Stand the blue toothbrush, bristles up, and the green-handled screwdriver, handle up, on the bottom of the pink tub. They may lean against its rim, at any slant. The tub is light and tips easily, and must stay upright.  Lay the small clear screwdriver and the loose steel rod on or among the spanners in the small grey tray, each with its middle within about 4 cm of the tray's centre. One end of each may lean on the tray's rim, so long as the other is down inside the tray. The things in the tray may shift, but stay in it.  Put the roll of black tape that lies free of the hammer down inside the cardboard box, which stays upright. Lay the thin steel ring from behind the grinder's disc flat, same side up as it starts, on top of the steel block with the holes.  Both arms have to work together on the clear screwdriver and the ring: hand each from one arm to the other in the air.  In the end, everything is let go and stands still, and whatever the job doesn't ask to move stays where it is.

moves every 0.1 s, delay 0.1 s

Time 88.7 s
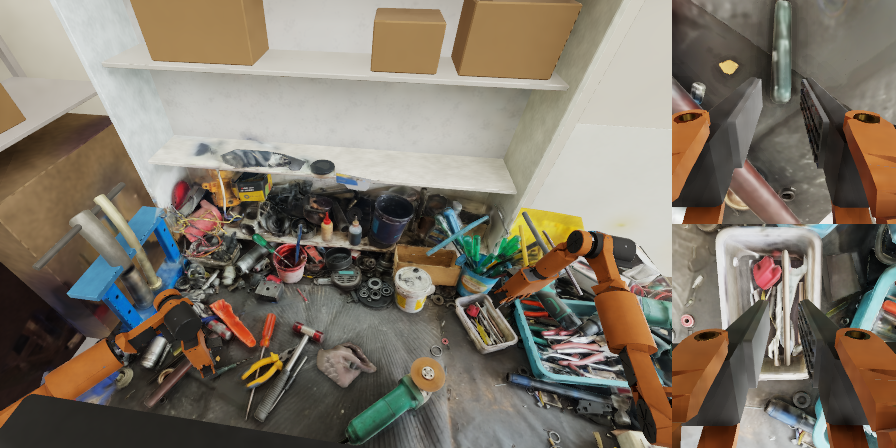C544 R613698380495598520597500523020e616627286 L413724342500600499543499410027e368640280 E508544

L499503499
hold
hold
L500502500
L500504500
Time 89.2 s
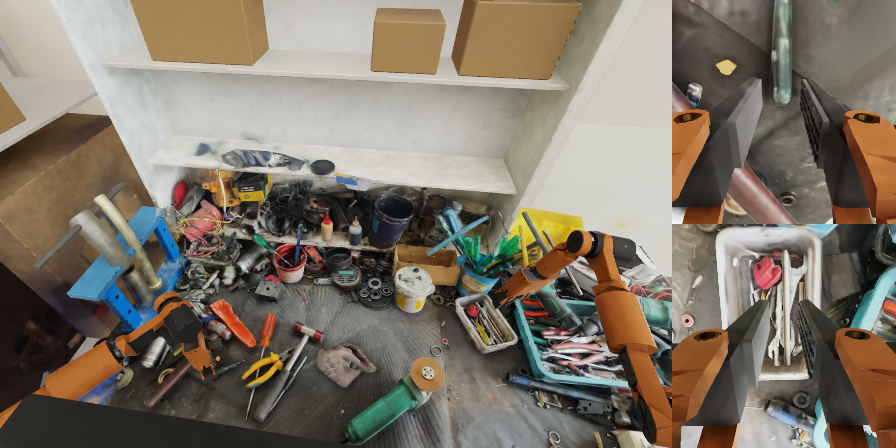C544 R613698380495598520597500523020e616627286 L413725343501600500542500409027e368640279 E508544

L499505500
L500505500
L500503500
L500504499
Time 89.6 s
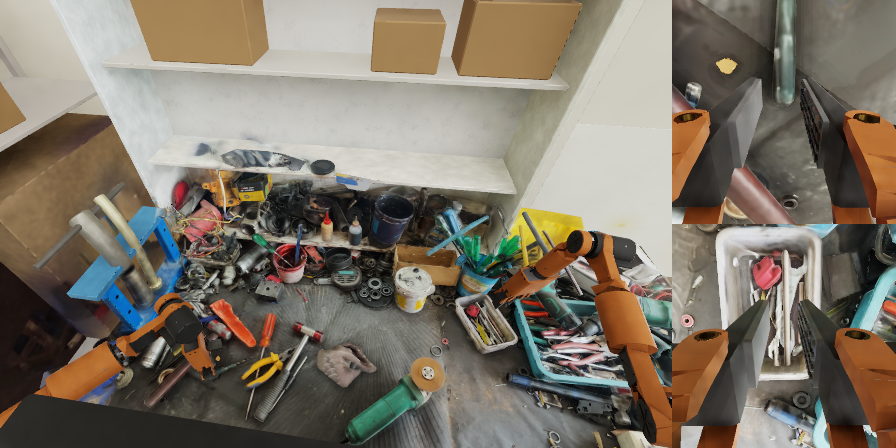C544 R613698380495598520597500523020e616627286 L412726343500600500543500409027e368640279 E508544

L500505499
L500505499
L500503499
L499503499
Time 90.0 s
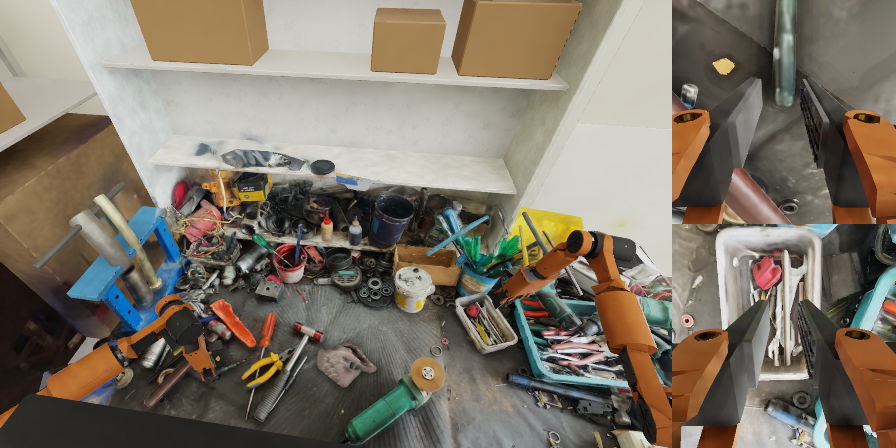C544 R613698380495598520597500523020e616627286 L412728343500600500543500410027e368641279 E508544

L499504499
L499504500
L500504500
L500504500
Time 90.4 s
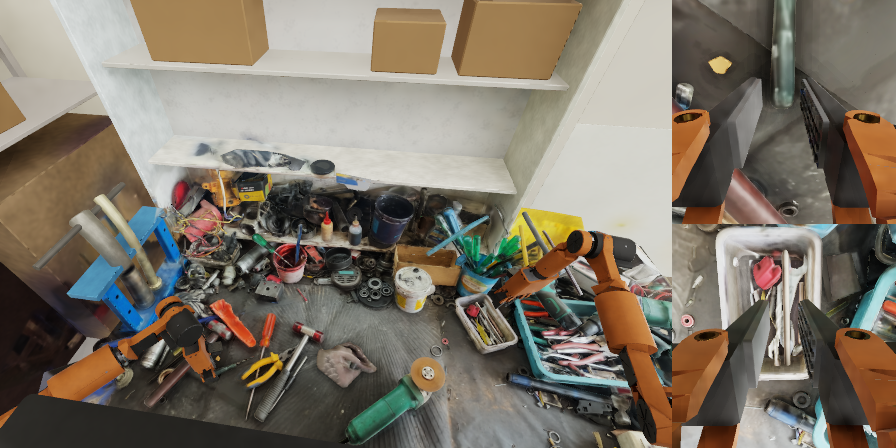C544 R613698380495598520597500523020e616627286 L412729342500600500543500409027e368641279 E508544

L500504500
L500504500
L500504499
L500500500
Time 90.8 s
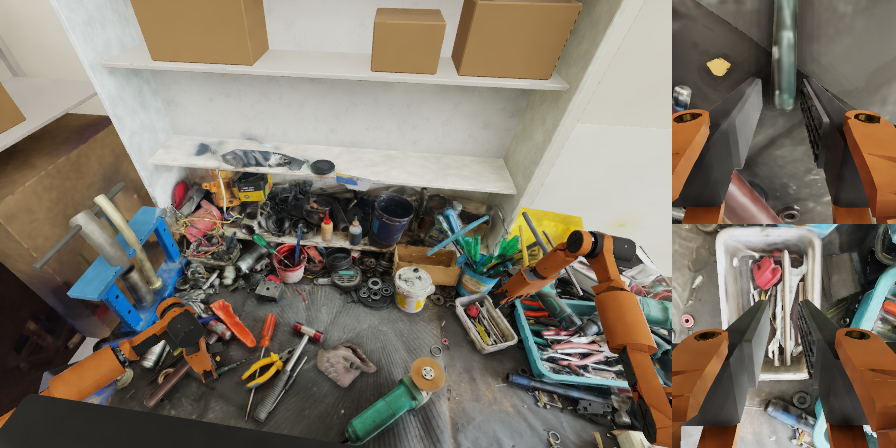C544 R613698380495598520597500523020e616627286 L412730343500600500542500409027e369641279 E508544

L500500500
L500501499
hold
L500500499500501500491
L500500500500501500491
L500500499499500500475
